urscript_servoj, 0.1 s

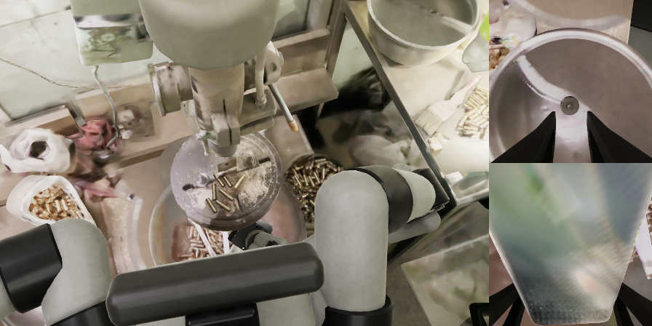R joints -31 40 -109 -104 -65 55 -37, 231 -92 100, 43 0 -90, 61 74 29, 71. L joints -12 102 -58 -104 18 -21 -28, 222 381 204, 14 -44 -89, -96 -30 -1, 27. Camera -78 -10 1203, 42 -8 -91, -19 -98 0
servoj([-0.5427, 0.6911, -1.8992, -1.8121, -1.1286, 0.9603, -0.6419]) # right
rq_move(54) # right
servoj([-0.2065, 1.7783, -1.0084, -1.8155, 0.3189, -0.3722, -0.4881]) # left
rq_move(179) # left

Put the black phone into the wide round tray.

servoj([-0.5450, 0.6855, -1.8935, -1.8074, -1.1231, 0.9497, -0.6500]) # right
rq_move(171) # right
rq_move(177) # left
